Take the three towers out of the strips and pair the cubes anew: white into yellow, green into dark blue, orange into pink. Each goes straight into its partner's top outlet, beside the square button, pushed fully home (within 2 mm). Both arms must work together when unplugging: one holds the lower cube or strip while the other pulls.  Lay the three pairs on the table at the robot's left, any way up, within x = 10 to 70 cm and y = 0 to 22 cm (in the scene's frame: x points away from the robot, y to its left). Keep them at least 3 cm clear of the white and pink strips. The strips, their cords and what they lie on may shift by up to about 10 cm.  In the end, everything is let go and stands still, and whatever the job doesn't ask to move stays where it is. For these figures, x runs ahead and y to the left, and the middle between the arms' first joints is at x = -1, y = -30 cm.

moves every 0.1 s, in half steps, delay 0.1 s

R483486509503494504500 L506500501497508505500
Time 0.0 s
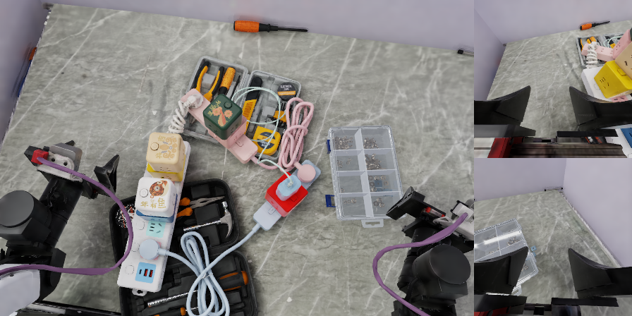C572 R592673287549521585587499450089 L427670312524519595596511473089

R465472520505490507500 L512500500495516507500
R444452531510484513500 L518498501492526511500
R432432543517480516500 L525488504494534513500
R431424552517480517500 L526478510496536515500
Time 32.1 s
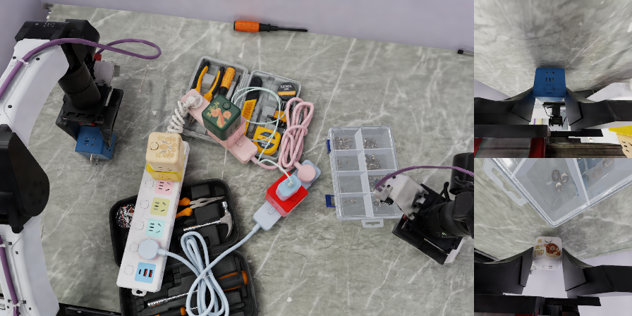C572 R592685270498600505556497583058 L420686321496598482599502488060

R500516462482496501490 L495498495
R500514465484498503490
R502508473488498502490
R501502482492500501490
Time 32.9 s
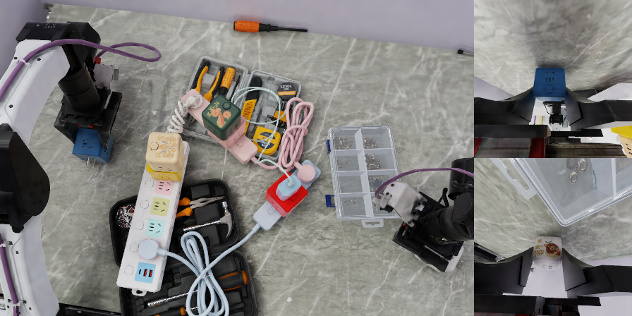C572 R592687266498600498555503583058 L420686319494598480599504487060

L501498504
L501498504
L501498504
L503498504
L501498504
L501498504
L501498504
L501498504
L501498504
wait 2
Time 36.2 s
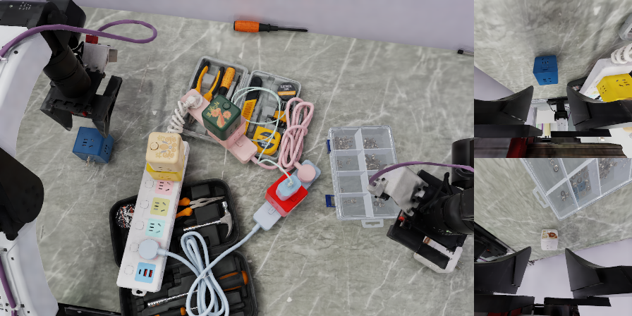C572 R582666271497600508552495586075 L422672322503599488597494477076

R429450540524496512500 L500476498510512486500
R429448538527498514500 L504476497511516482500
R427450536525498516500 L506474497515520479500
R419448537527498516500 L507474503516524475500
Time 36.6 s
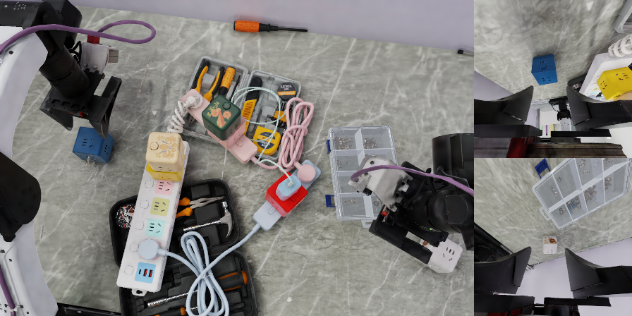C572 R572660274493598516549489586075 L423671321508599488595489472076

R414446542529496518500 L509474507521530470500
R420446541530498520500 L511476508525534466500
R418446542530498521500 L513478506525534466500
R410444543530496523500 L513476508527534467500
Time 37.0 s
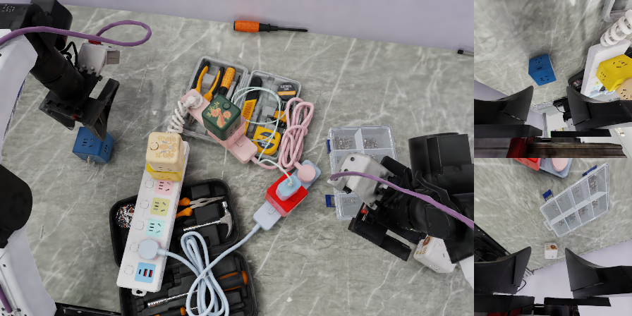C572 R563656276489597523547485587075 L423670321516598490591481462076

R427452538526498520500 L512478512524524474500
R421450539526498524500 L512480512522522476500
R417450540529498526500 L512482510521520478500
R407446539529496528500 L509484507521520478500
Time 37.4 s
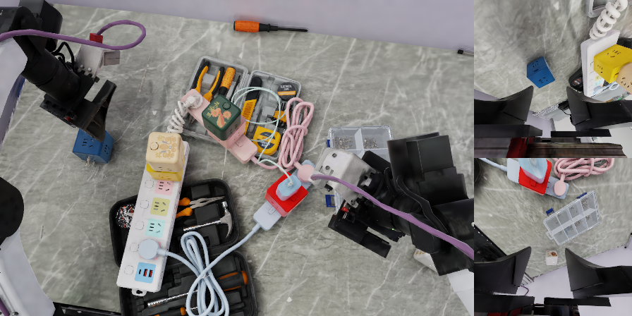C572 R552652278482594530547482586075 L425669321527596493582473450076

R401444538529494530500 L513480504524526472500
R407446539529496530500 L515476504529532467500
R405446540528496534500 L517476505533534464500
R395446539528494536500 L519476505535534464500
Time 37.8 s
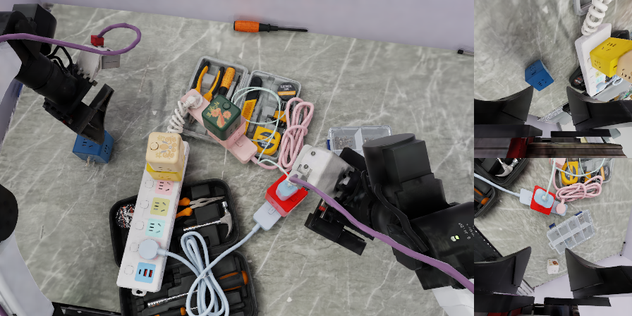C572 R540649280473589536546480586075 L426669320536593494574468441076

R415452536525496530500 L518478509530526471500
R408456535524494533500 L518480509528524473500
R404458534522494535500 L516480510524520476500
R402460532522494535500 L515482506523518478500
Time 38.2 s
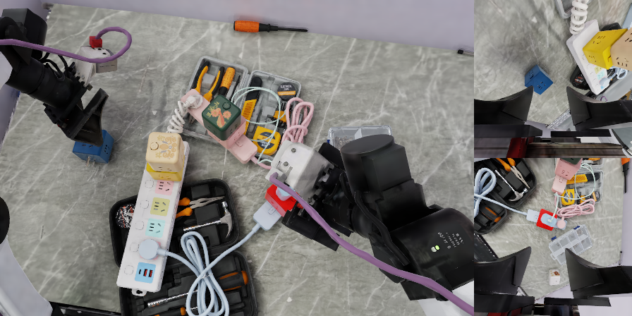C572 R529646282463583541547479586075 L427668319546589497563465431076

R401468528520492533460 L518480501528522473500
R409476529517494532460 L522478498531528469500
R403488528514494534460 L526476496535530464500
R393496526512492539463 L524474500537530464500
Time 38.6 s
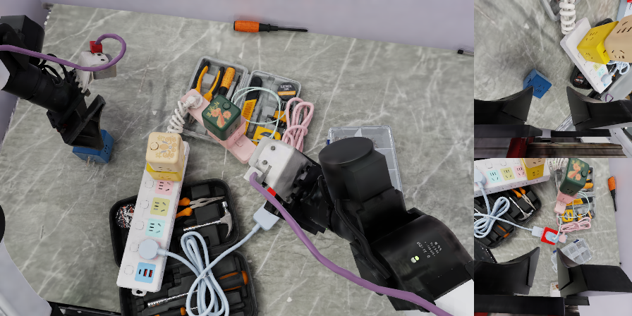C572 R518642284453576545547478585035 L428669318553585497553464423076

R401500524510492535467 L523476502531524469500
R397506525510490535484 L523476502530522473500
R393506526510490537500 L525478502530520473500
R407502523509492533500 L522478498527516477500
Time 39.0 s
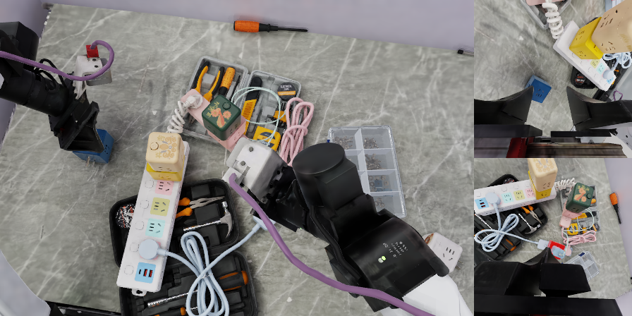C572 R506645285443569545547483586000 L430668317562578498541465415076

R412504520509490533500 L526476496530518471500
R420502519509492533500 L528474496535522466500
R411514514508490537500 L531476491535524466500
R402528508506486539500 L531476491535522466500
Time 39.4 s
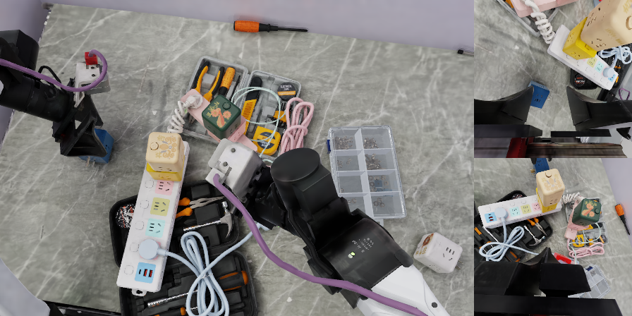C572 R497648286435562544547487587000 L433668315569572497530468410076

R402530506506486539500 L530474495532520471500
R403532504506486539500 L528474496530516471500
R405526501509486543500 L526474496528514473500
R404526497509484545500 L525476492524512476500
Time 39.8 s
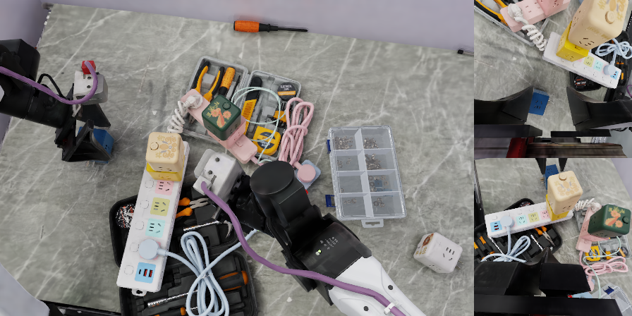C572 R486658284426555539544495590000 L436668314575566497519474405076

R425510500510486537500 L519476495523508480500
R431504501510488535500 L529474489526512473500
R438494502512488535500 L536474482529516469500
R443494499511488533500 L536474482529516469500
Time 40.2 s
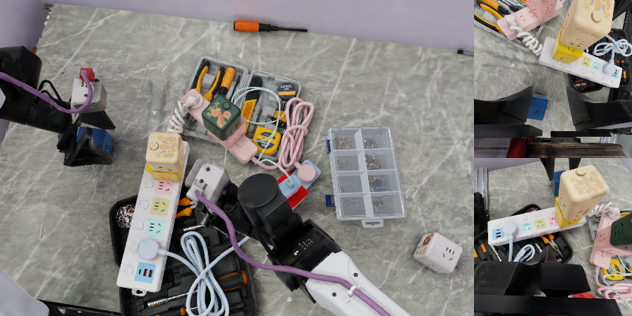C572 R478666283419547536541502591000 L438667312579561496512478403076

R457494497510490523500 L540474481529518469500
R469486499509492519500 L540472481527516469500
R476474502510494515500 L541470479525516470500
R478476502510494515500 L539470475522514472500
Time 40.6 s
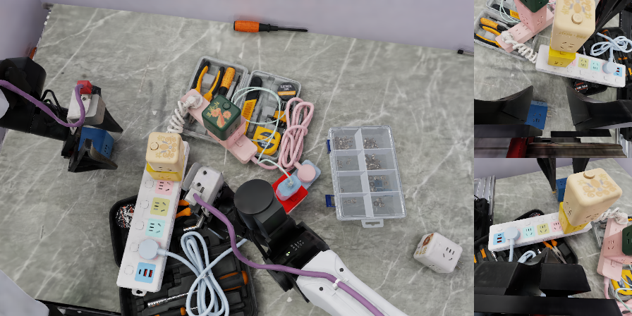C572 R474668283415541534539504592000 L441668310584554494502486401076

R482482501508494511500 L533470478519510477500
R484484499508494511500 L533470478517508477500
R486488498506496509500 L533470478515508477500
R490492500505496505500 L533472478515508477500
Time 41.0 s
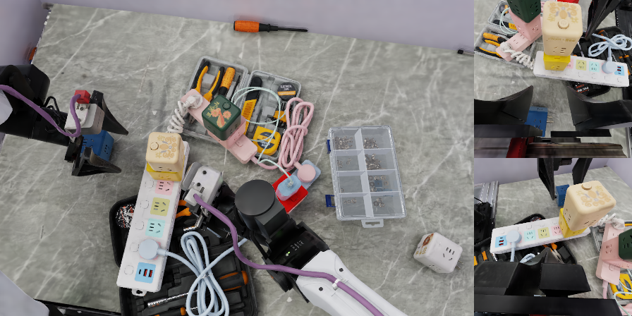C572 R473666283414537534538503593000 L443667308587549493497492400076

R494496501 L533474476513508478500
L529476479511506482500
L523474482508504485500
L520474487506502487500
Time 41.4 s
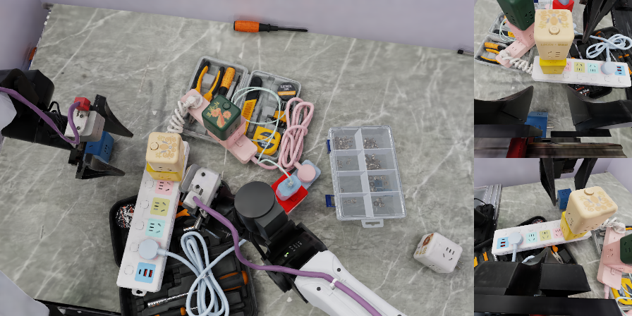C572 R472665282412535533536502593000 L445667307589545491492496400076

L516474487506500487500
L516474489504500487500
L516474489504500487500
L515478490504500489500
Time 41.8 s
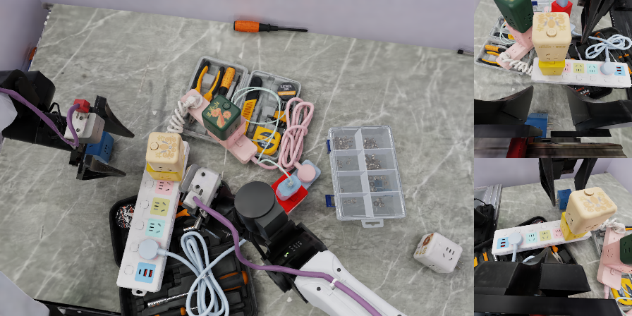C572 R472665282412534533536502593000 L446666306590544491492498400076

L511486492503500491500
L505494495
hold
hold
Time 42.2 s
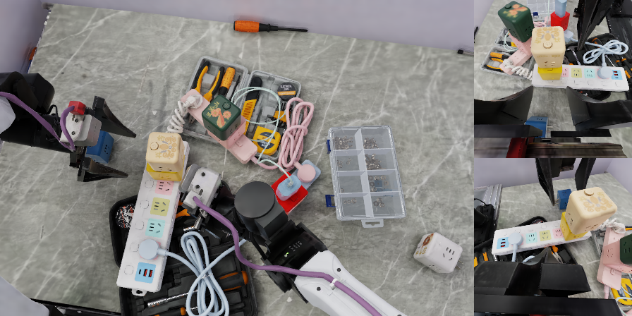C572 R472665282412534533536502593000 L448663305592540492491500400076

L498506500
L498506500
L498506500
L498506500
L498506500
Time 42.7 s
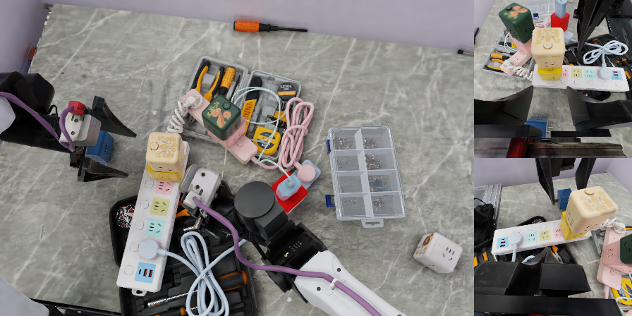C572 R472665282412535533536502593000 L448663305592539492491500400076

L498506500
L498506500
L498504500
L498504500
R498496502 L498504500
L498504500
L498504500
L498504500
L498504500
R478502512 L516510499495500497500
R455506520501502504500 L534516497494500491500
R434516529 L548520496496498487500
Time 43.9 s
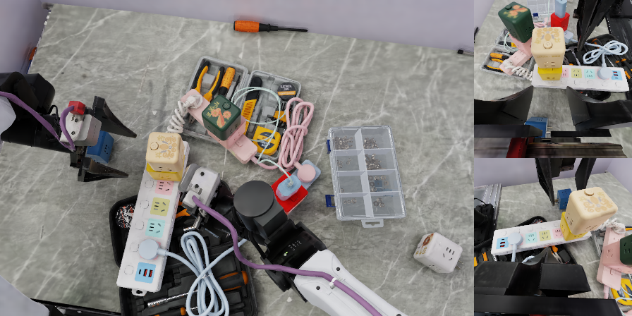C572 R471665283412535533536502593000 L448663305592539492491499400076

R423526527501502504500 L559520499497498484500
R434530521 L556516507502496488500
R451530520503504508500 L551508516506496489500
R472528513503504508500 L548502519509496490500
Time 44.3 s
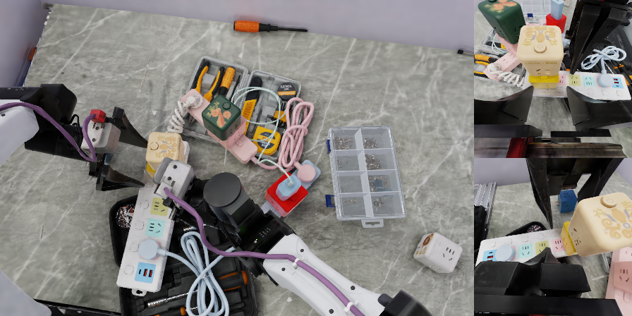C572 R461671287412536532535502594000 L455668301593536489490494401076

R484524511503504508500 L547496515509496492500
R494524501499502504500 L540486512509498492500
R503540491491502495500 L534480507509500492500
R512556484484502490500 L527478502505500491500
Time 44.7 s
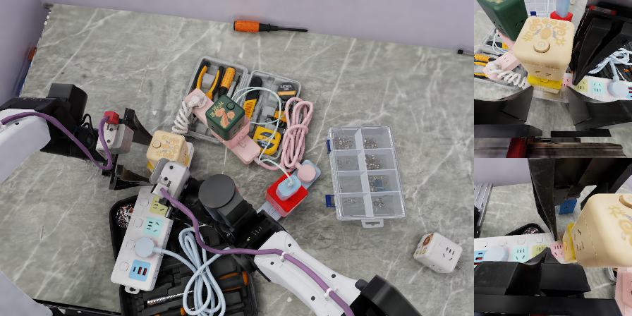C572 R458674289412533534536500593000 L459672303593536492493495400076

R519570477479504485500 L518478501505500491500
R522584474477504481500 L512476500505500491500
R527600469472504478500 L510474500505500493500
R527598469474504478500 L510476500505500493468
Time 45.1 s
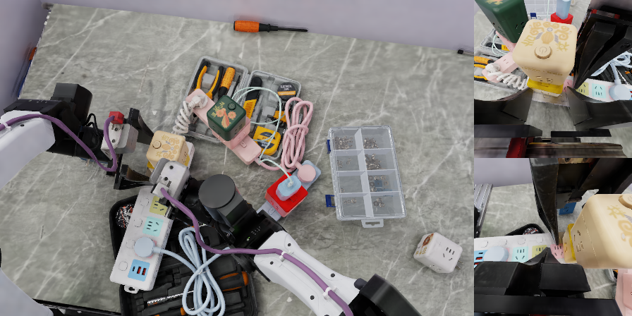C572 R458674289412533534536500593000 L461673303593535491493495400076

R527598469474504478500 L508478501505500495468
R527596469474504476500 L508484497501500496477
R529596469474504476500 L507486495497500494483
R529596469474504476500 L507486495497502494483
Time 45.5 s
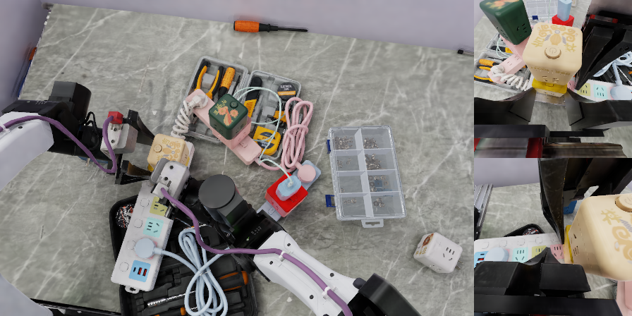C572 R458674289412532534536500593000 L461672304593535493493499400062

R529596469474504476500 L507486495497502496483
R529596469474504476500 L508476497499502492490
R529596469474504476500 L510464498502502488490
R529598469474504476500 L512452500503500483490
R529596469474504476500 L516442501505500481490
